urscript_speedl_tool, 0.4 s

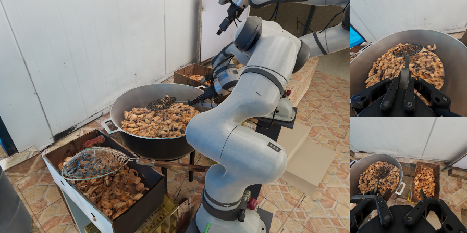R 261 329 1339, -42 88 25, 48 -2 88, 88. L 96 654 1094, -75 62 24, 46 21 86, 23. Camera 1424, 0 56 83, 100 0 0

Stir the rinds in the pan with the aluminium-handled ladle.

speedl(in_tool([0.000, 0.000, 0.000, 0.00, 0.00, 0.00]), a=5) # right
rq_move(0) # right
speedl(in_tool([0.065, -0.044, 0.096, 0.05, -0.01, -0.10]), a=5) # left
rq_move(255) # left
